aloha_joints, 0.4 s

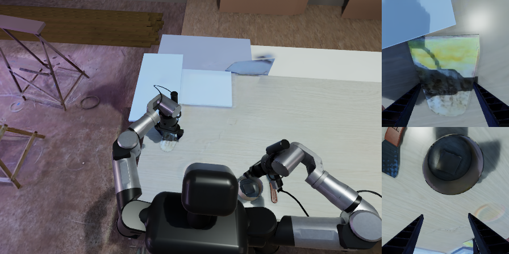R joints -78 -114 52 -136 -117 68 98, 272 -239 182, 14 19 -97, -63 78 6, 76. L joints -94 45 -74 -56 95 89 68, 488 177 66, 1 1 -100, -21 -98 -1, 94. Camera -112 16 1140, 53 4 -85, 8 -100 1
[-1.640, 0.781, -1.299, -0.970, 1.651, 1.558, 1.190, 0.91, -1.367, -1.994, 0.907, -2.374, -2.051, 1.193, 1.716, 0.73]

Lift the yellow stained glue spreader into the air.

[-1.637, 0.783, -1.297, -0.970, 1.653, 1.556, 1.193, 1.00, -1.367, -1.994, 0.907, -2.374, -2.051, 1.193, 1.716, 0.74]
